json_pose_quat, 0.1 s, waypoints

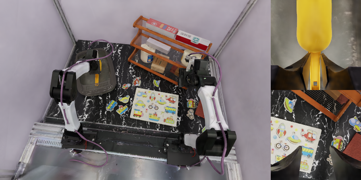R 320 -289 213, 63 11 -77, 15 -99 -2, 53. L 465 279 53, 54 8 -83, 14 -99 -1, 21. Camera -165 -34 975, 48 3 -88, 6 -100 1
{"right": {"position": [0.320, -0.289, 0.213], "rotation": [0.033, -0.937, -0.068, -0.341], "gripper": 0.053}, "left": {"position": [0.465, 0.279, 0.053], "rotation": [0.024, -0.955, -0.066, -0.287], "gripper": 0.021}}

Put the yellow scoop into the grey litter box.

{"right": {"position": [0.320, -0.289, 0.214], "rotation": [0.036, -0.938, -0.072, -0.338], "gripper": 0.052}, "left": {"position": [0.451, 0.286, 0.035], "rotation": [0.019, -0.976, -0.086, -0.197], "gripper": 0.000}}
